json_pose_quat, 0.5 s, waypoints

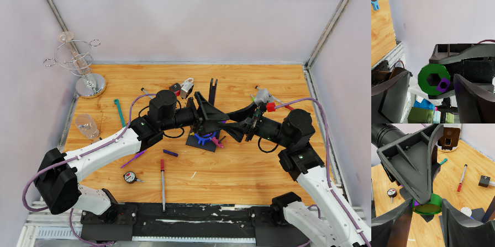R 222 -95 319, 42 90 3, 90 -42 -8, 38. L 227 -82 309, 32 -93 -17, 0 -17 98, 55. Camera -163 7 962, 50 3 -86, 2 -100 -2
{"right": {"position": [0.222, -0.095, 0.319], "rotation": [0.408, -0.604, -0.350, -0.589], "gripper": 0.038}, "left": {"position": [0.227, -0.082, 0.309], "rotation": [0.634, 0.756, 0.103, 0.122], "gripper": 0.055}}

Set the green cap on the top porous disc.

{"right": {"position": [0.222, -0.095, 0.318], "rotation": [0.410, -0.604, -0.351, -0.587], "gripper": 0.000}, "left": {"position": [0.228, -0.082, 0.311], "rotation": [0.639, 0.752, 0.110, 0.120], "gripper": 0.056}}
